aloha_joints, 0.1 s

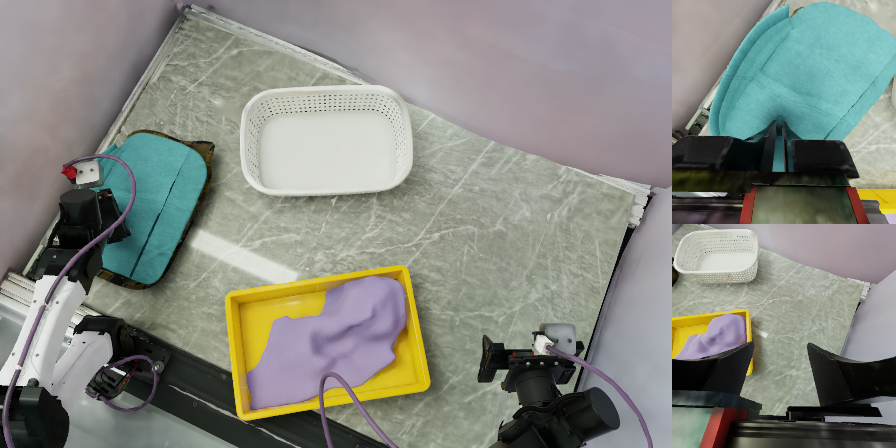R joints -33 65 64 -44 -50 -36, 295 -357 259, 81 40 -44, 43 -90 -2, 86. L joints 22 53 31 -24 -8 -13, 231 411 97, 59 38 -71, 59 -80 7, 9. Camera 87 -132 1241, 26 12 -96, 41 -91 0
[0.376, 0.922, 0.542, -0.424, -0.142, -0.223, 0.10, -0.582, 1.138, 1.123, -0.761, -0.881, -0.624, 1.00]

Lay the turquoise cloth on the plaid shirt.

[0.376, 0.922, 0.543, -0.425, -0.142, -0.223, 0.00, -0.582, 1.138, 1.123, -0.761, -0.881, -0.624, 1.00]
